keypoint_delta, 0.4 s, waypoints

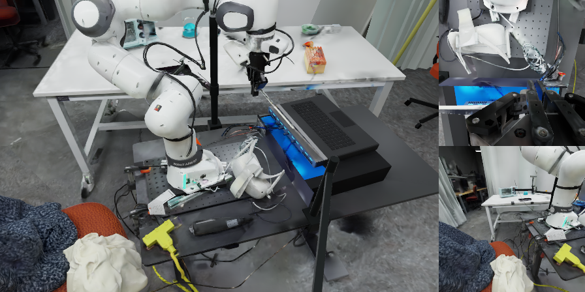R 126 569 898, 0 100 1, -32 -1 95, 8. Camera 888, 0 68 73, 100 0 0

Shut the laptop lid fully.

R546516516501500507505500491
